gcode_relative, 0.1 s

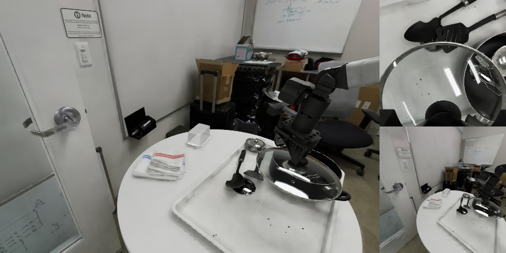R 434 5 223, 20 -1 -98, -17 -98 -3, 42. Camera 346 590 579, 62 -64 -46, -71 -70 1

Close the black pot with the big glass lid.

G91 G1 X0.6 Y-7.4 Z-0.5 A-0.1 B0.0 C-0.4 S0.0
